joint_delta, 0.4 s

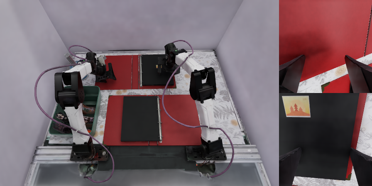R joints 16 141 120 -45 1 17, 522 -147 35, 41 9 -91, 1 -100 -9, 92. L joints 1 125 90 -29 24 -6, 474 243 37, 41 -41 -82, -6 -90 42, 80. Camera -128 21 852, 52 2 -86, 0 -100 -2

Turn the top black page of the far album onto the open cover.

R508490560447481514499 L493513487469503500501
